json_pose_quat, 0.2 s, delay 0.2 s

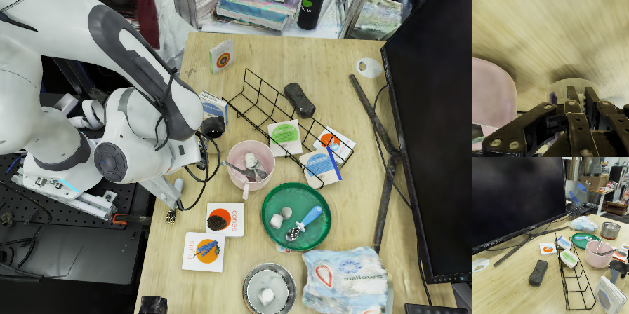R 329 54 66, 29 52 -80, -84 54 4, 14. Camera 456 -337 797, -3 46 -89, 100 7 0
{"arm": {"position": [0.329, 0.054, 0.066], "rotation": [0.265, -0.450, 0.836, 0.169], "gripper": 0.014}}

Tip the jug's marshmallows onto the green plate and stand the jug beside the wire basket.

{"arm": {"position": [0.329, 0.048, 0.046], "rotation": [0.261, -0.465, 0.833, 0.149], "gripper": 0.000}}
